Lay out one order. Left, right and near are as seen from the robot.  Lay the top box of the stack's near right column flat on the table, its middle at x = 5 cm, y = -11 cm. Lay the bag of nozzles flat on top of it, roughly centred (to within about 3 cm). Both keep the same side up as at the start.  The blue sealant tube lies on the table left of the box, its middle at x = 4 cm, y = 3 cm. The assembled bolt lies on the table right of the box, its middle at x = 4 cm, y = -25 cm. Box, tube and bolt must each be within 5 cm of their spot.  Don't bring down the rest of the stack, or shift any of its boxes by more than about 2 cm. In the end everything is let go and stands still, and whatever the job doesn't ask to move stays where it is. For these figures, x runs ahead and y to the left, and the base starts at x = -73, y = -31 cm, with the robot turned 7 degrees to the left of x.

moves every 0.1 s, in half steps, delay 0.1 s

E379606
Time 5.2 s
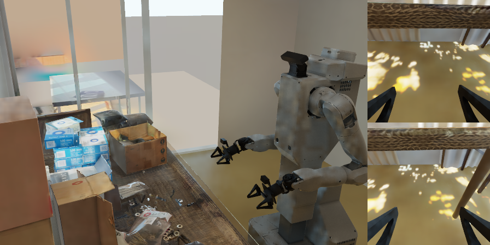C520 R548735714412536470469502595089e701723758 L584736600411536474471497596089e734723653 E497534

R501504504 E379605
R499504504 E415561
R500504504 E476509
hold
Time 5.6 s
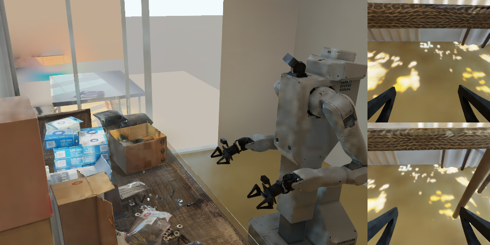C520 R548735714412536470469502595089e701722758 L584736600411536474471497596089e734722653 E476553

hold
R500488500e500486500 L500486500e500486500
R500472500e500472500 L500472500e500472500
R500460500e500460500 L500460502e500460500
R500454500e500454500 L500454502e500454500
R500454500e500454500 L500452500e500454500
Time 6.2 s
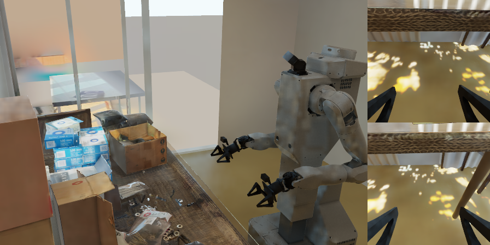C520 R548730714412536470469502595089e701718758 L584732600411536474471497596089e734719653 E476553

R500454500e500452500 L500452500e500454500
R500454502e500452500 L500452500e500454500
R500452500e500452500 L500452500e500452500
R500452500e500452500 L498454500e500454500
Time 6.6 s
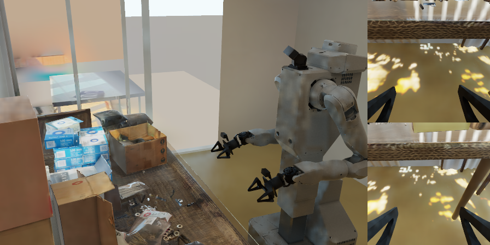C520 R548724714412536470469502595089e701712758 L584725600411536474471497596089e734713653 E476553

R500452500e500454500 L500454500e500454500
R500454500e500454500 L500454500e500454500
R500454500e500454500 L500454500e500454500
R500452500e500452500 L500452500e500452500
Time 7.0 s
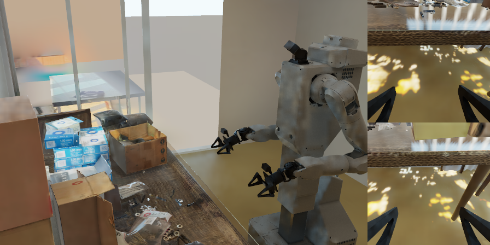C520 R548717714412536470469502595089e701705758 L584718600411536474471497596089e734706653 E476553

R500452500e500452500 L500452502e500452500
R500454500e500452500 L500452502e500452500
R500454500e500454500 L500454500e500454500
R500452500e500454500 L500454500e500454500
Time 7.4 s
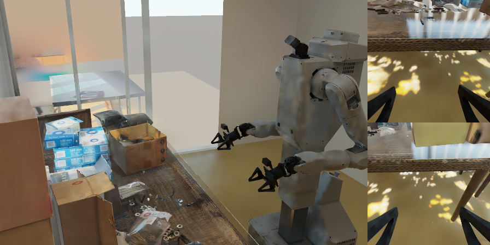C520 R548710714412536470469502595089e701698758 L584711600411536474471497596089e734698653 E476553

R500452500e500454500 L500454500e500454500
R500452500e500452500 L500454500e500452500
R500454500e500452500 L500452500e500452500
R500454500e500452500 L500452500e500452500
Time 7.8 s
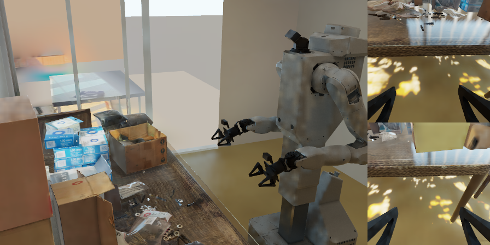C520 R548702714412536470469502595089e701690758 L584703600411536474471497596089e734691653 E476553

R500452500e500454500 L500454500e500454500
R500452500e500454500 L500454500e500454500
R500454500e500454500 L500454502e500454500
R500454500e500454500 L500454500e500454500
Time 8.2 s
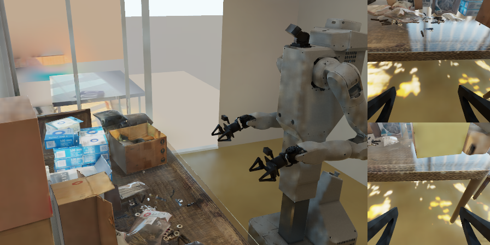C520 R548696714412536470469502595089e701684758 L584697600411536474471497596089e734684653 E476553

R500452500e500452500 L500452500e500452500
R500452500e500452500 L500452500e500452500
R500454500e500452500 L500452500e500452500
R500454502e500454500 L500454500e500454500
